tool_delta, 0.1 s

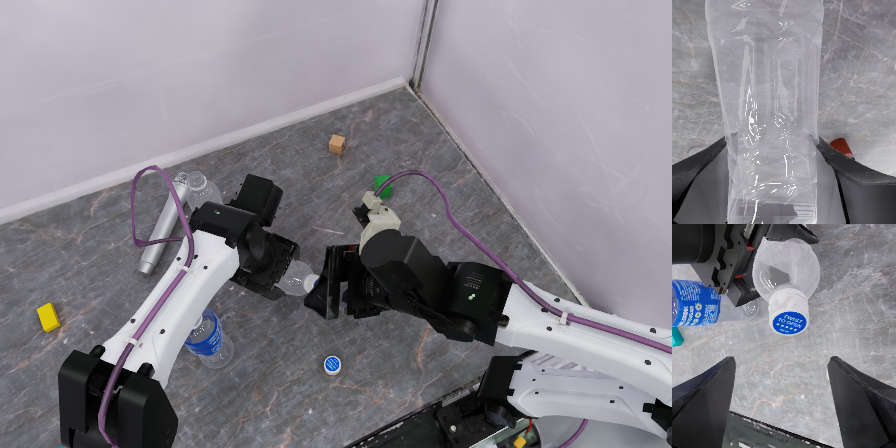R -7 661 264, -64 62 45, 76 56 33, 68. L -90 749 334, 6 97 22, 41 -22 88, 48. Camera 848, 0 86 51, 100 0 0

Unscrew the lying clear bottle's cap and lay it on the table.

R508493499501502502499 L501499481498500501496
